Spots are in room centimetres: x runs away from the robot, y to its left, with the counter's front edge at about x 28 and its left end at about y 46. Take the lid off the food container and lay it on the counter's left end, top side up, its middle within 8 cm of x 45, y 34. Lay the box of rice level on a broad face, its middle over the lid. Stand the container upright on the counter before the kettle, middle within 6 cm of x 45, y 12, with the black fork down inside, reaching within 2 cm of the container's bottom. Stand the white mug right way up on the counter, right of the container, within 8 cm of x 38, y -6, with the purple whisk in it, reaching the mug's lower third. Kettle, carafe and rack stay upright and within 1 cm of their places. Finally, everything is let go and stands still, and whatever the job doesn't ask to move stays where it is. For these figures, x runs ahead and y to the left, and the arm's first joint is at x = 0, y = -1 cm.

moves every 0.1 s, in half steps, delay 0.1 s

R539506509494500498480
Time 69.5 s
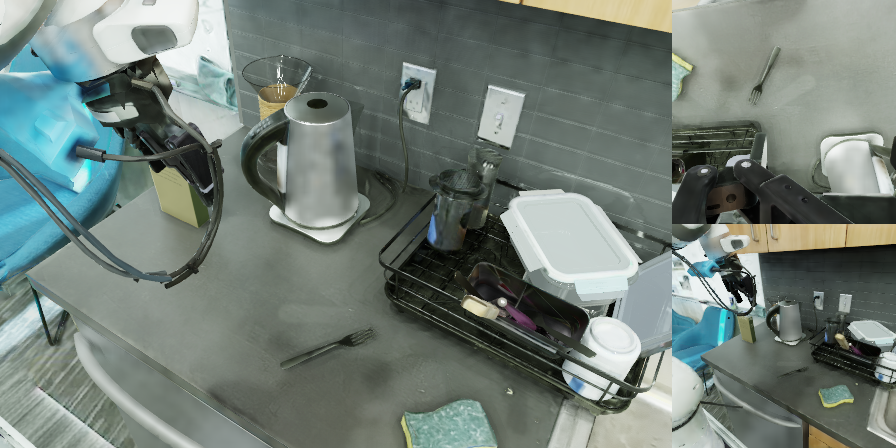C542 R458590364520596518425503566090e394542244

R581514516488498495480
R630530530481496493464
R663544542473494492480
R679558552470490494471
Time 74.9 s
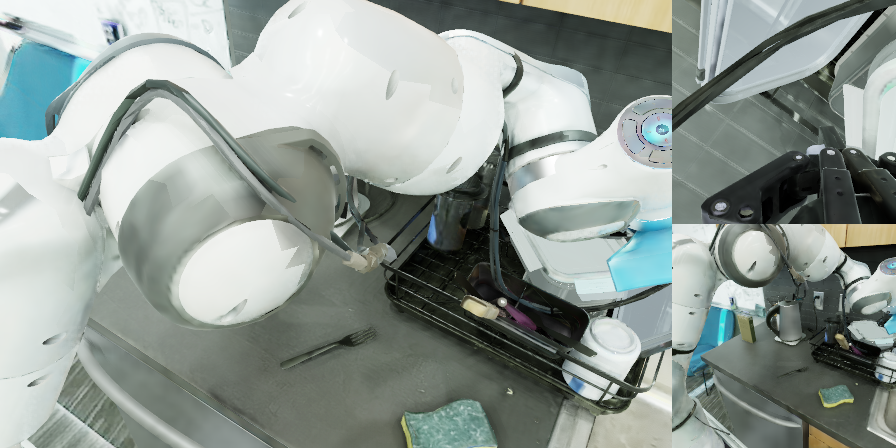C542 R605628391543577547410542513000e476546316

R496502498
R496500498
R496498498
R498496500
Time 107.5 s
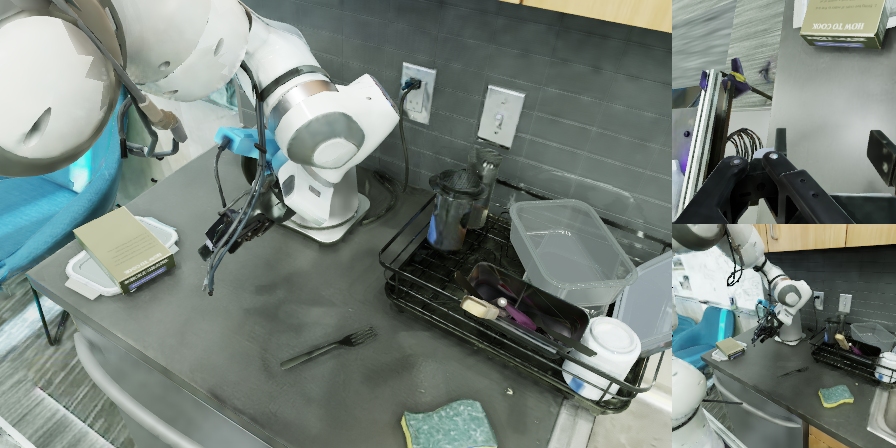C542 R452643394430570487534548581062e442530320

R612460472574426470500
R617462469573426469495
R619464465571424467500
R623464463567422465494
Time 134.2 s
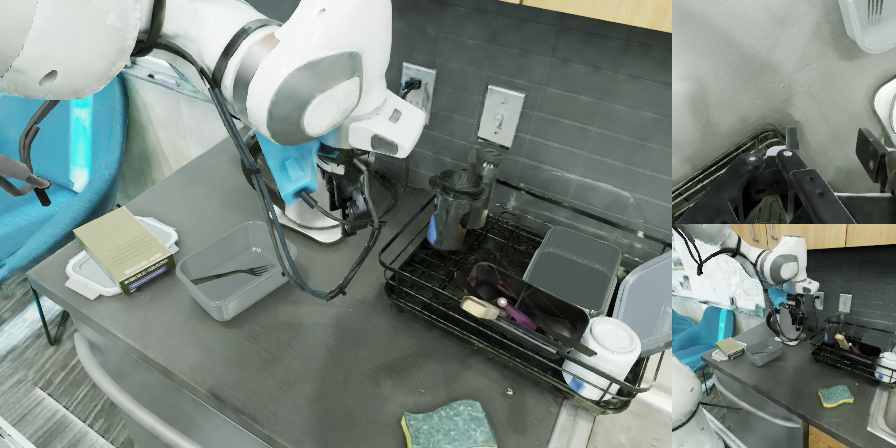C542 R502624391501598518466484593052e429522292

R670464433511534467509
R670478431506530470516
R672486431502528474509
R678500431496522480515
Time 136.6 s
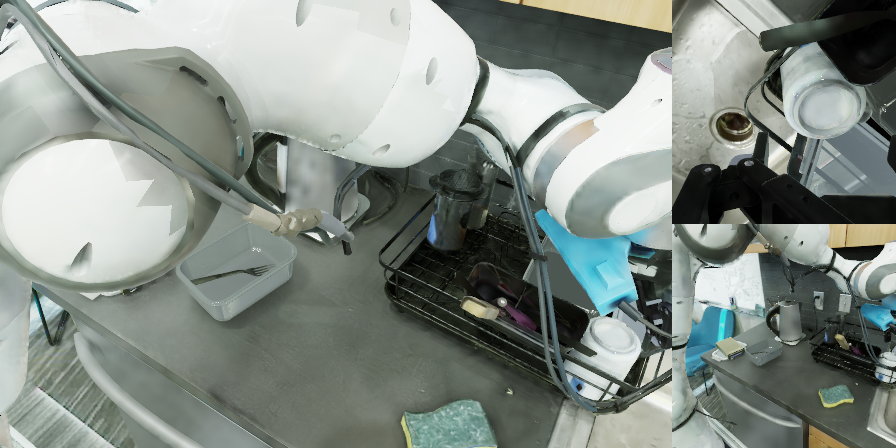C542 R588632354520598503484500599087e465537313

R496494502
R494494500
R494496500
R494496498
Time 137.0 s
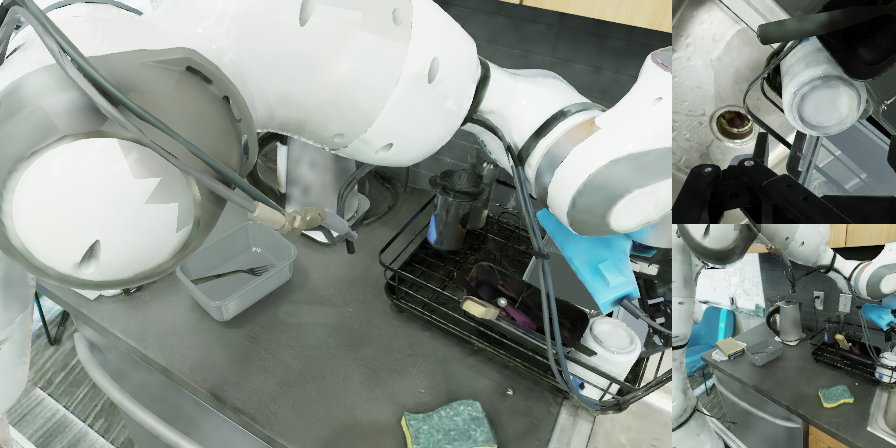C542 R589632355521598503484500599087e466538314

R494496498
R494496498
R494496500
R494496500
R492522499
R490548501
R490566501
R494576504
R500578506
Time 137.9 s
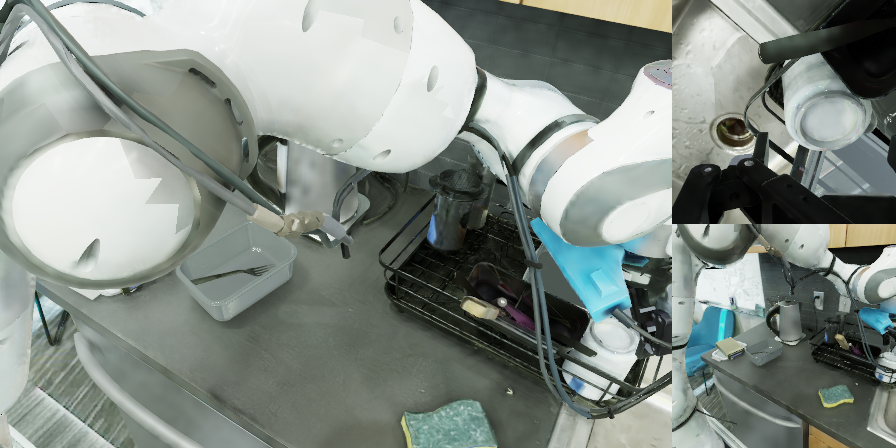C542 R587637354519598503484500599087e466538314

R504576506
R507556509
R507536509
R507520511
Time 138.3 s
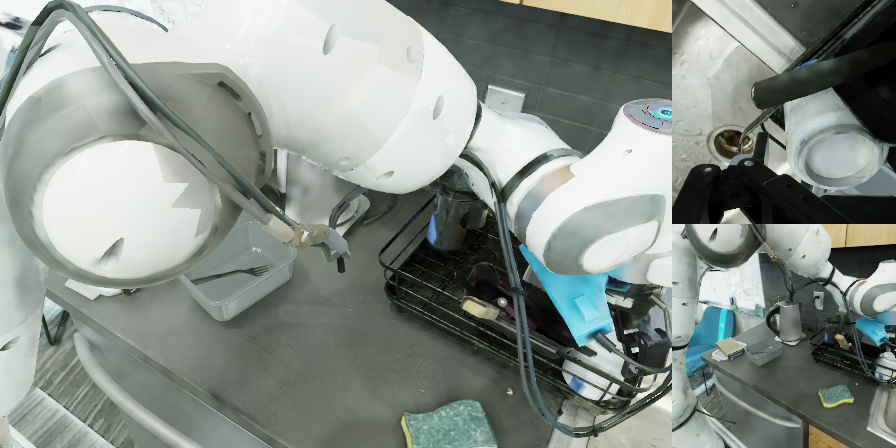C542 R586645353519598502485501599087e467540315

R507514511
R507512511
R507512511
R506514506
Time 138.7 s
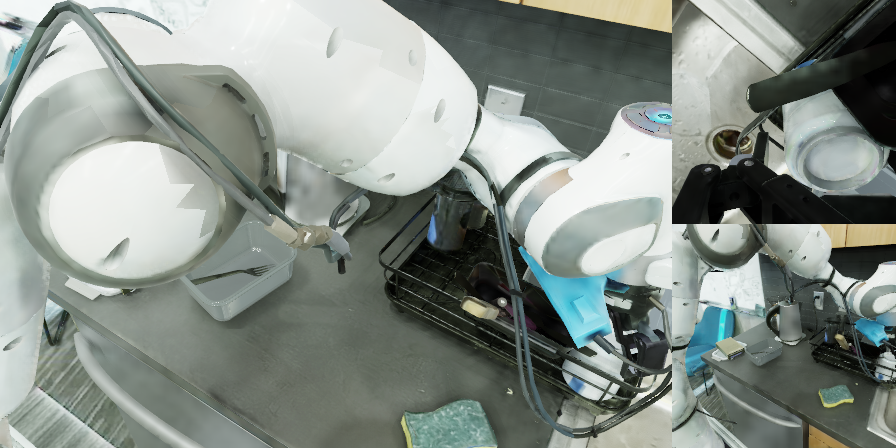C542 R586645354520598503485501599087e468540316

R506514502
R504510498
R504504496
hold
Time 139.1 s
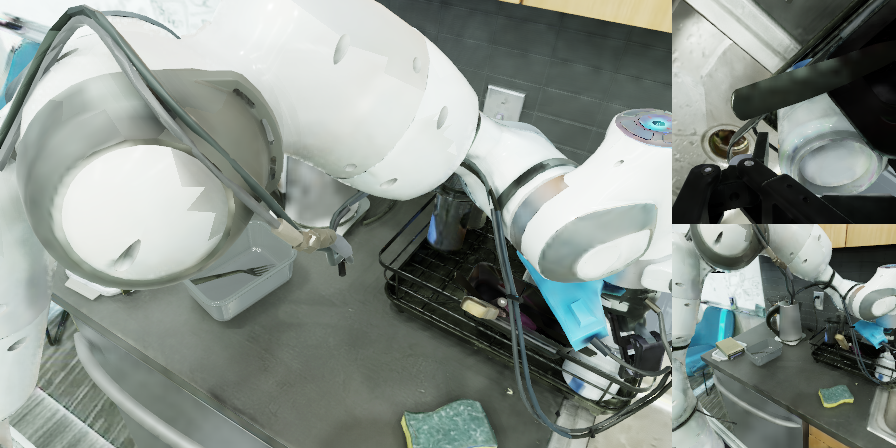C542 R587647355520598503484500599087e468541316

R502496500
R500496502
R500496504
R500496502
R500496502
R500496500
R500496500
R500496500
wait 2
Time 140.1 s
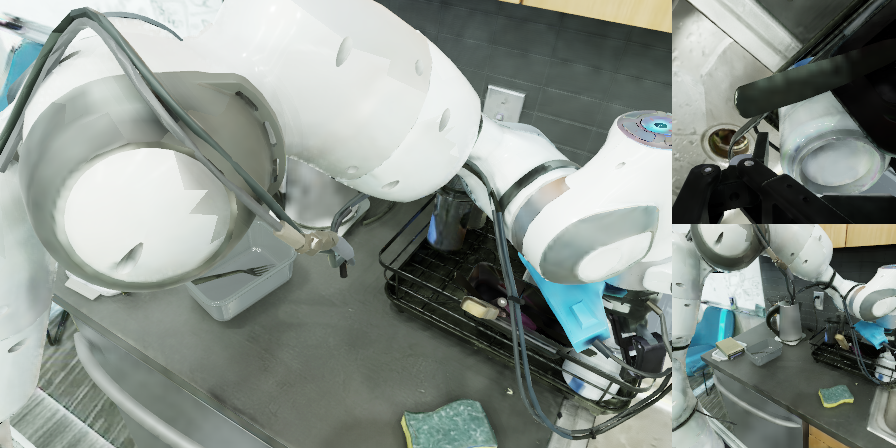C542 R587647355521598503484500599087e469541316

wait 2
R498498500500500500460
R498498500500500500460
R498498500500500500460
R498500498500500500460
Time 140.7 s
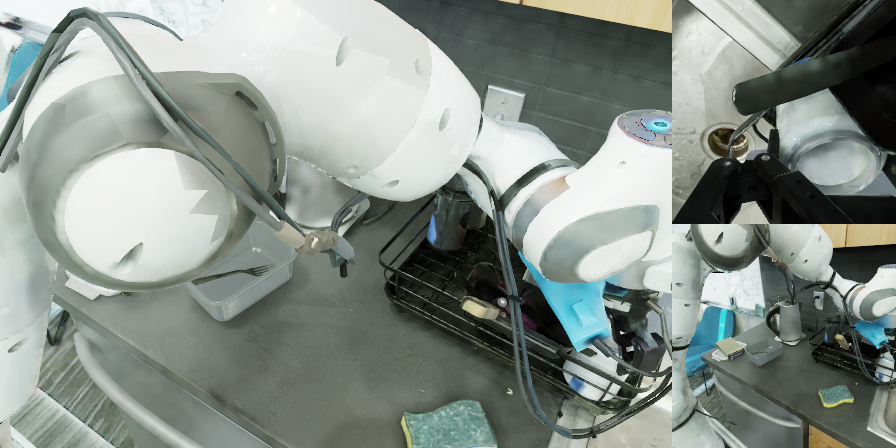C542 R587647355521598504484500599071e469541316

R498500498500500500460
R498500498500500500460
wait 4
R504488496
R508476497
R514456495
R518438495
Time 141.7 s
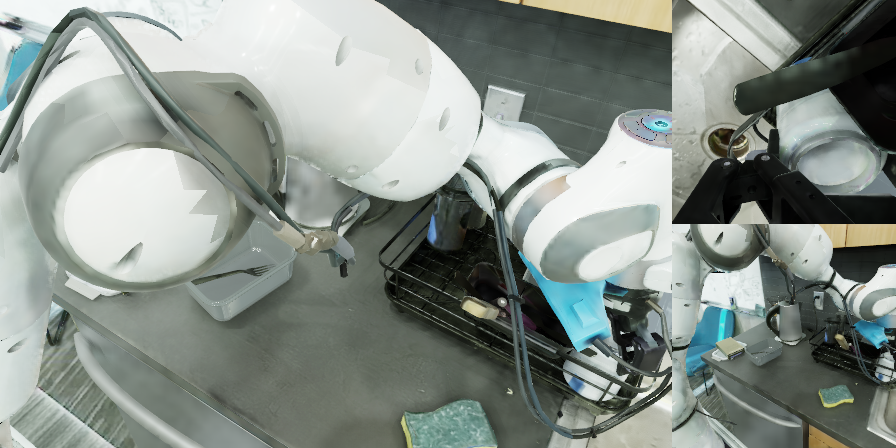C542 R587647355520598504484500599071e468541316

R519410493
R517392493
R513376493
R511366493
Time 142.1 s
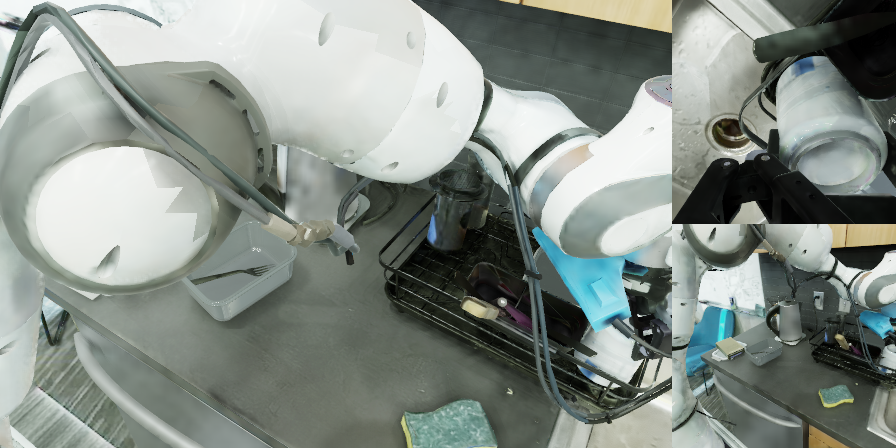C542 R589636355520598505484499599072e467539314

R500354476498500500490
R489348459
R466356423506506504490
R444366397513512509490
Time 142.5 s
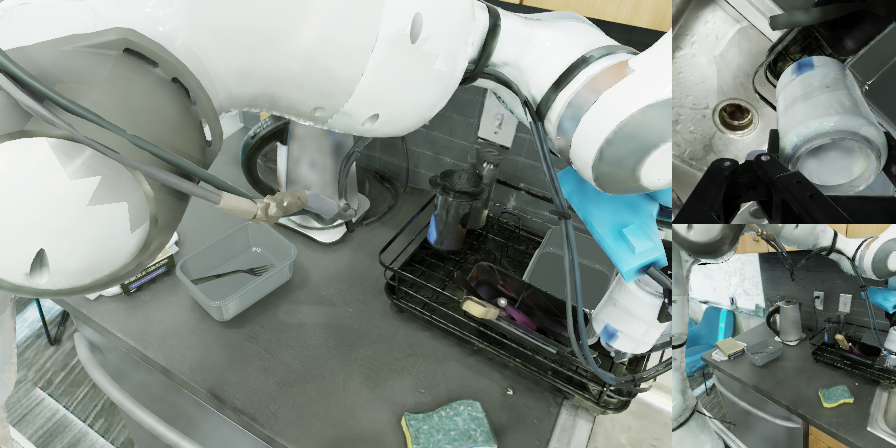C542 R588616352519598507485496599072e462534309

R415420375526520522490
R390470367538526533490
R371532378545532543490
R364572393546534552490
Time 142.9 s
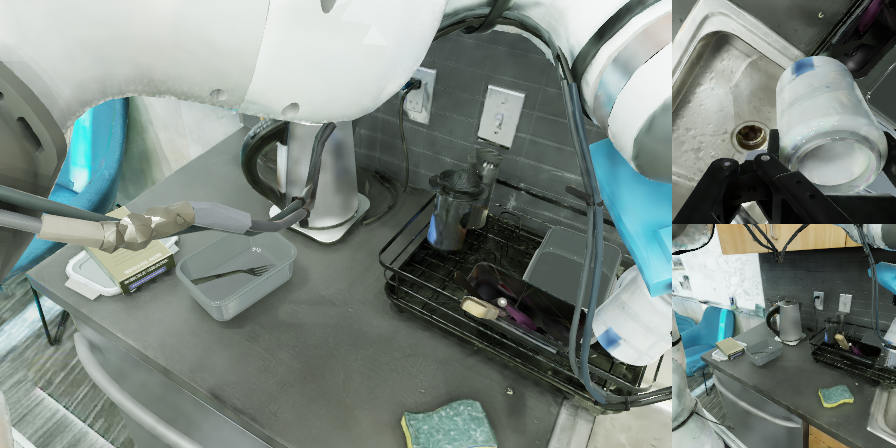C542 R576603334508598519497481598072e454528299

R355596427546536562490
R353606451543536567490
R353604483539538571490
R353600503536538575490
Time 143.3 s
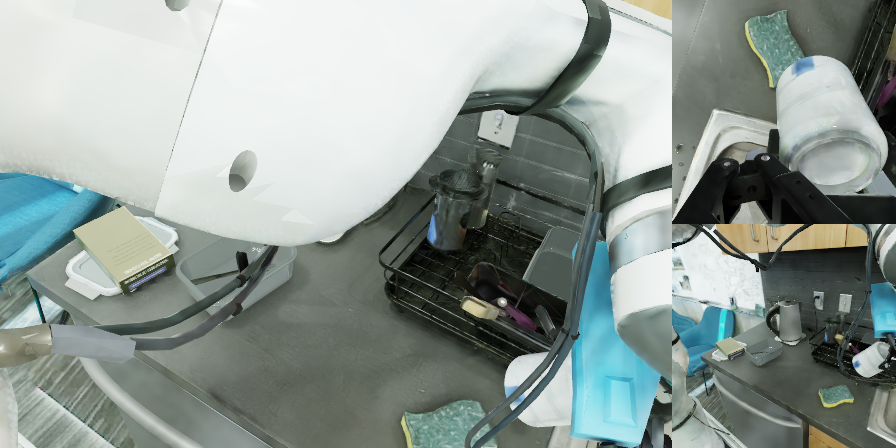C542 R554617322482588543524461589072e450526292

R353594529532536577490
R356592545528536578490
R361586564524534576490
R362580574521532574490
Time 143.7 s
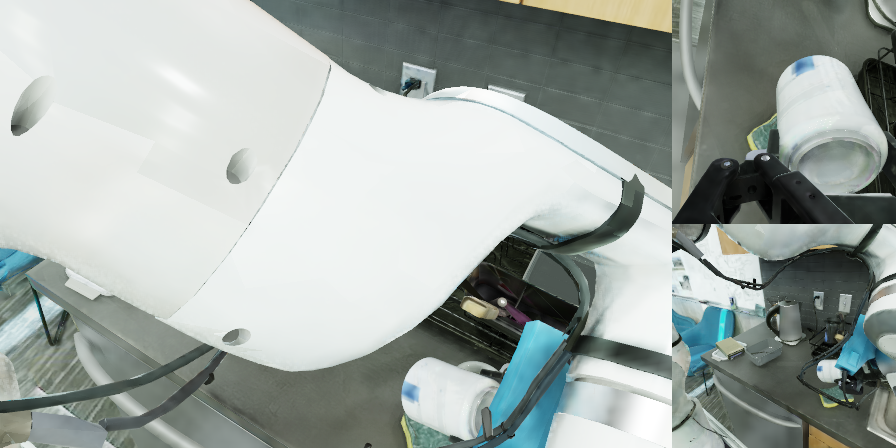C542 R530632326460566564553459575072e453527291

R363574584519530568490
R365568592519528564490
R368564598516526557490
R374564599514524553490
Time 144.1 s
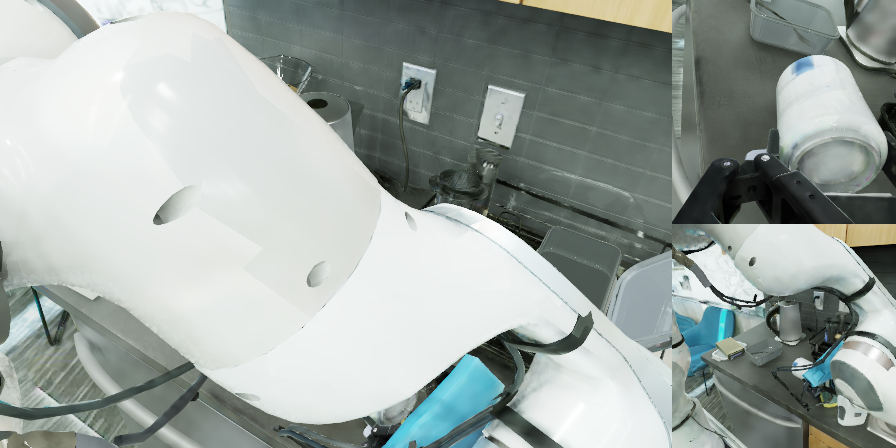C542 R509643339453542578574470561072e457529294

R389562590511520545490
R404562579509518537490
R425562563506514527490
R440562548504512520490
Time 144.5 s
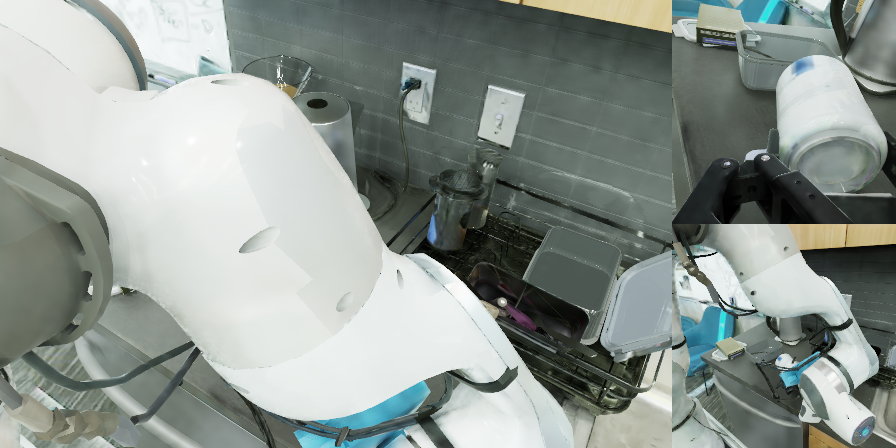C542 R492651353455525585584482550072e461531298

R464560529501508514490
R481558515499504508490
R494556506
R498556502
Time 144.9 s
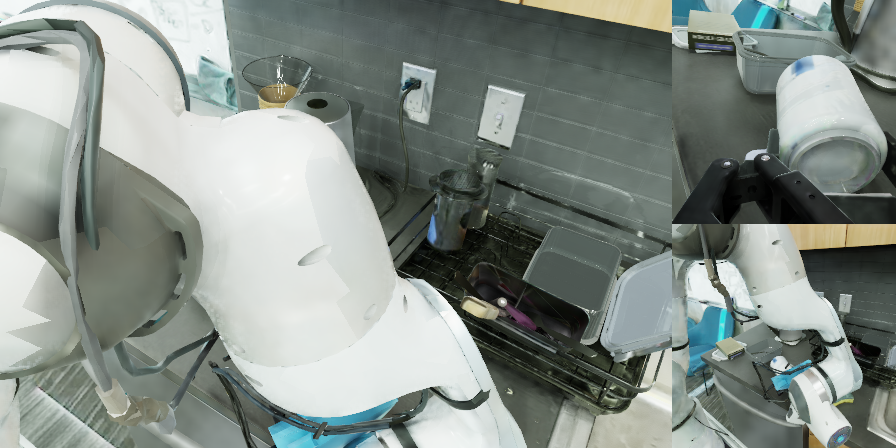C542 R486659358457521588587485546072e466535302

R502542502
R504530502
R506520504
R506512504
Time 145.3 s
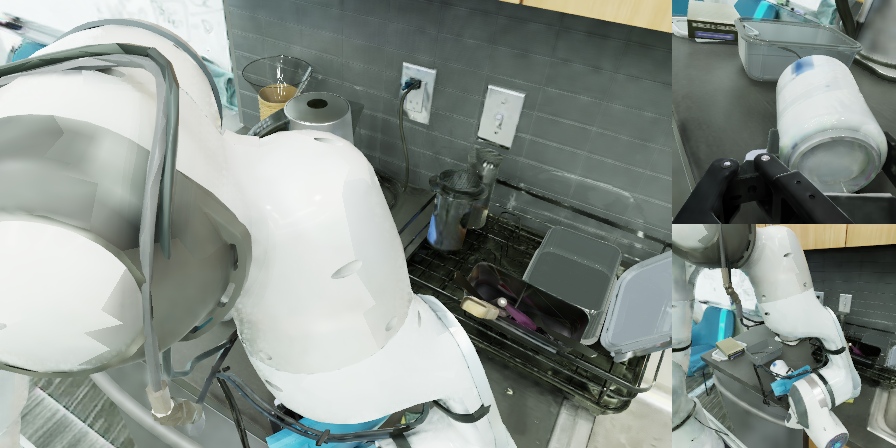C542 R485664357457521588588486546072e470538303

R504508504
R500506502
hold
hold
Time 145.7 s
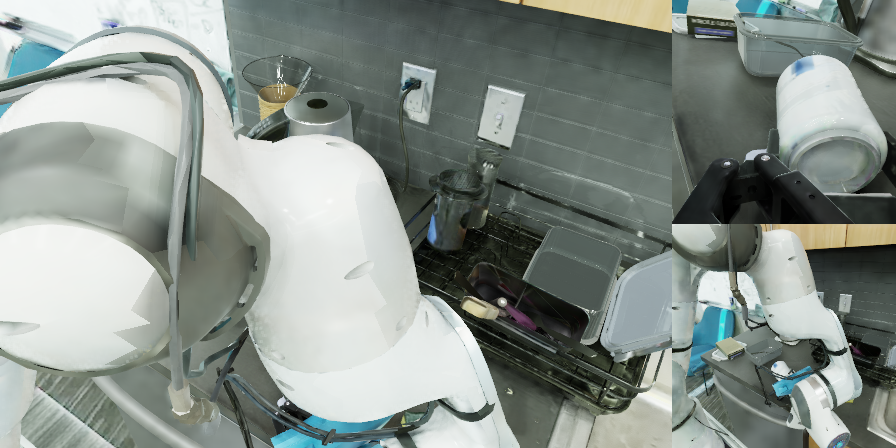C542 R486665358457521587587486547072e472539304

hold
R500494500
R500494500
R500494500
R502496500
R502496500
hold
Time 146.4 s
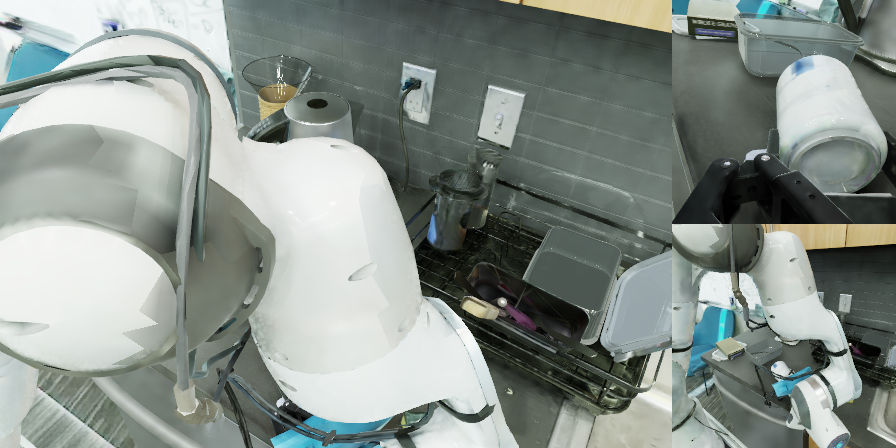C542 R486666358456521588587487547072e472539305

hold
hold
hold
R500498498500500500518
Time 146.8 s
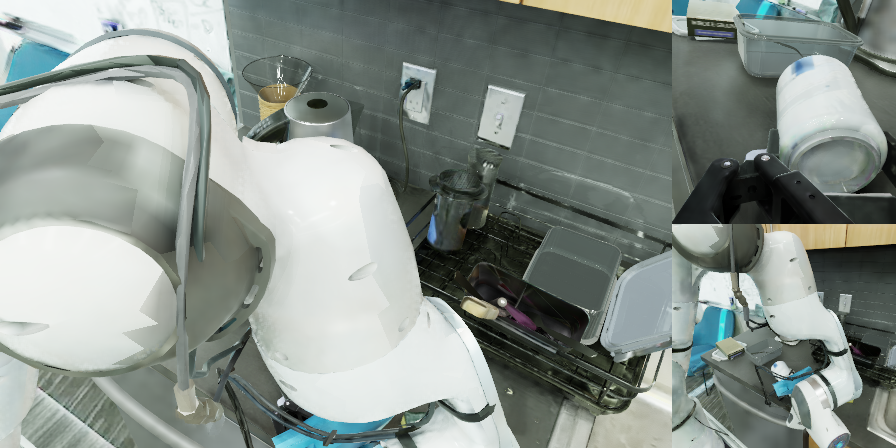C542 R486665358456521588588487547072e472539305

R500498498500500500518
R500498498500500500518
R500498498500500500514
R500502496
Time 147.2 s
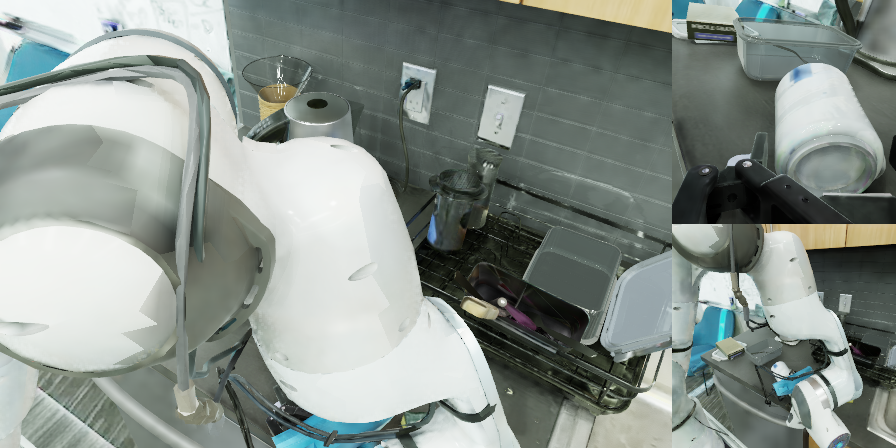C542 R486665358456520588588487547089e472539304

R500504496
R498504498
R498504498
R498504498
R498504498
R498504498
R505494484
R512482471
R512468471476498500500
R510454477454496499500
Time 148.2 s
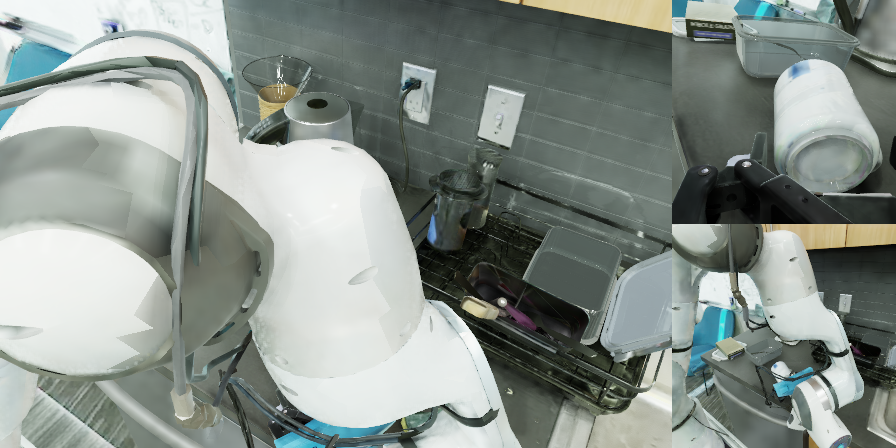C542 R487665356457522588588489546089e470538304

R500444496432492495500
R485434515419488490500
R470434528415486486500
R464442531417484484500
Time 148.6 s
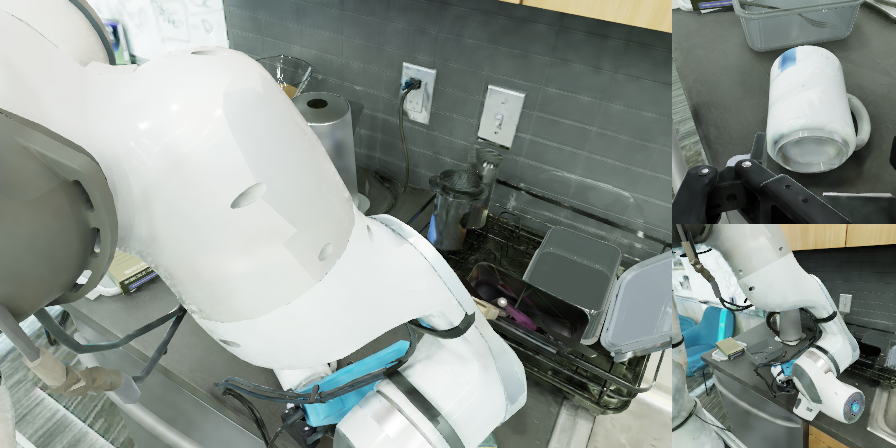C542 R491661354453550573586507550089e455529299

R464456527419484482500
R468470520421484480500
R475482518420482476500
R478488520418480472500
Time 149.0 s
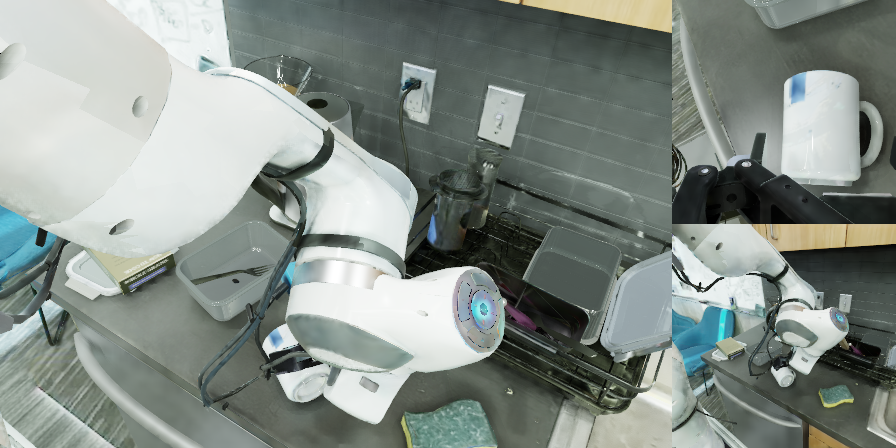C542 R486654358454580539583523550089e435523293

R484490527416478466500
R487490533417478462500
R485494537419478456500
R485500537421476452500
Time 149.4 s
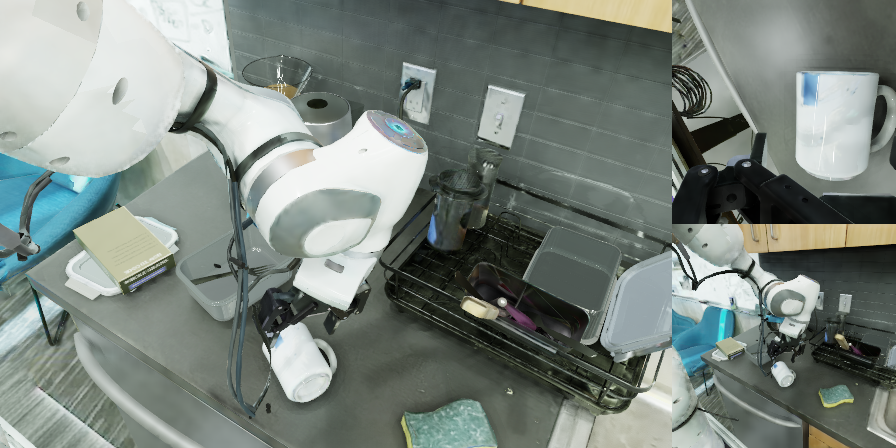C542 R483651361470595495584529546089e430522295

R487516539428478444500
R489530541432478439500
R491548537451484436500
R492560531467490433500
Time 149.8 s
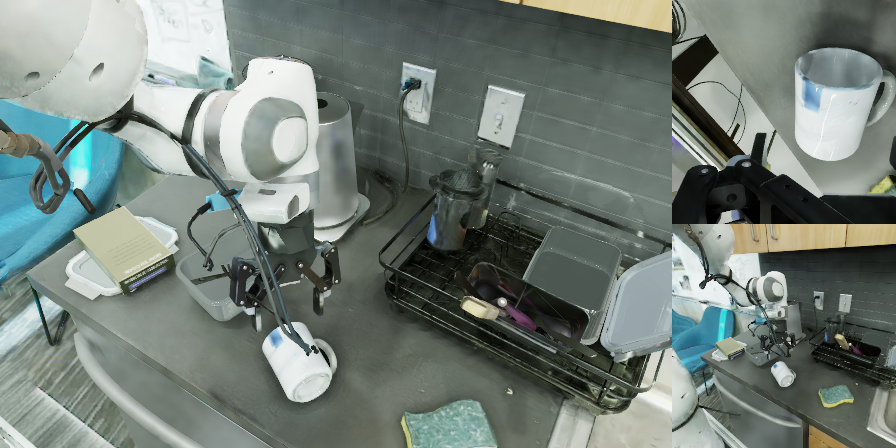C542 R481651365504591459588516545089e431523303

R498550520479494456500
R501532510488496477500
R506516504492496493500
R510504505494496498500
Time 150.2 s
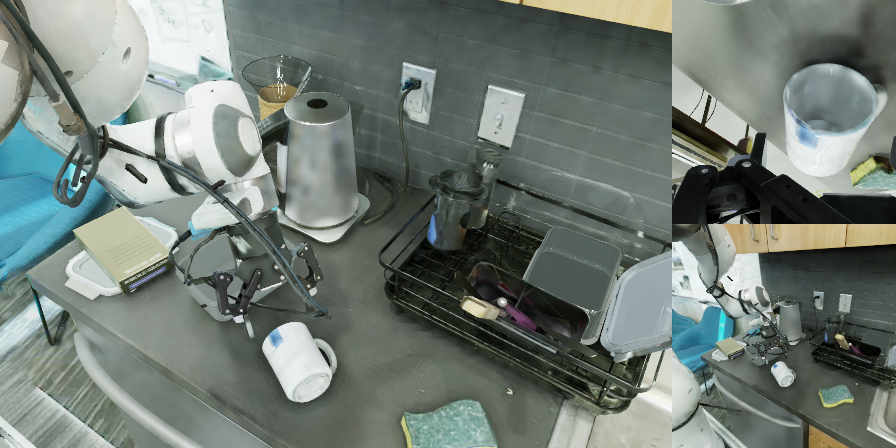C542 R479657367526583451589499546089e433525311

R510502505494496500500
R508502505494496500500
R506506502494496500500
R502508504
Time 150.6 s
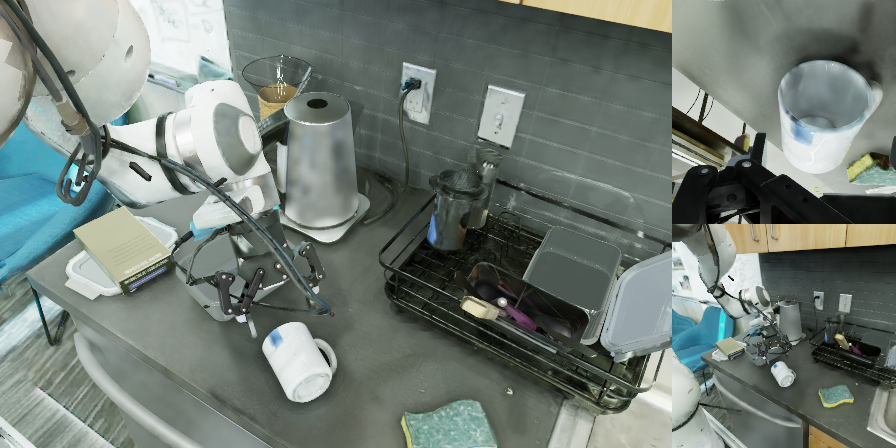C542 R480657368527583451589498546089e434526312

R500508504
R498506504
R496502502
R496498502
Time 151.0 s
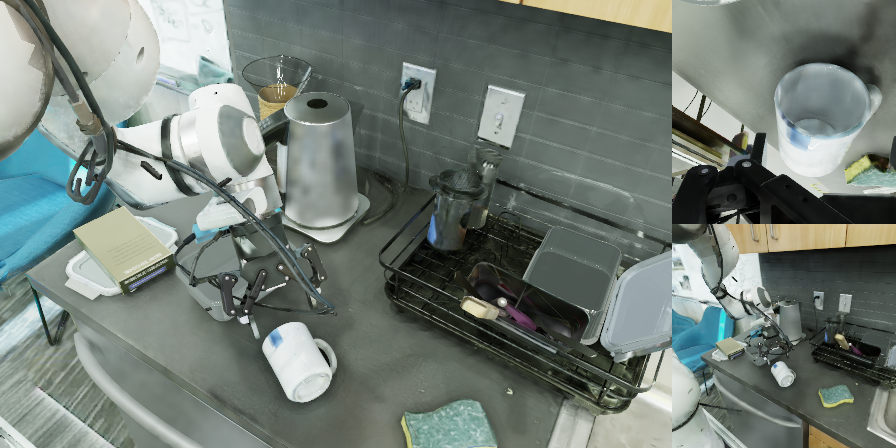C542 R480658368527582449588500547089e435526314

R496496500
R498496500
R498496498
R500496498
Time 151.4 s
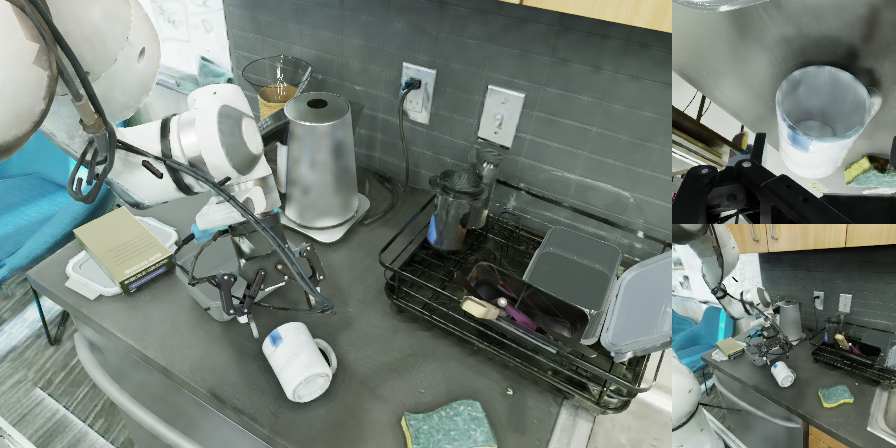C542 R480658368527582449588500547089e435527314

R500496498
R500496498
R500496498
R507512484
R512528471
R517540461
R519552457
R517556461
R515556465
